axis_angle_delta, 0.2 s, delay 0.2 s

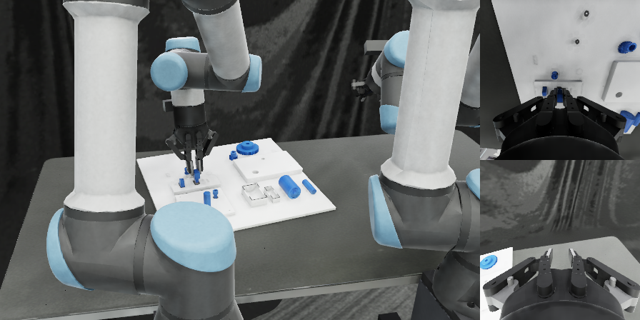R 520 -266 190, 75 -18 -64, -22 -97 1, 34. L 494 188 53, -20 -3 -98, 14 -99 0, 11. Camera -603 313 661, 86 -19 -47, -21 -98 0

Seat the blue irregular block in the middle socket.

right position: 0.0 0.0 0.0; gripper: 3.4
left position: 0.0 0.0 -0.6; rotation: 0.39 0.87 -0.29 0.3; gripper: 0.0
